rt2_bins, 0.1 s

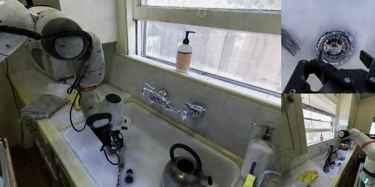R 518 92 -142, 6 20 -98, -4 98 20, 85. Camera 175 -534 555, 58 67 -47, 76 -65 1

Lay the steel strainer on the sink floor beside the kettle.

0 128 127 123 129 126 128 130
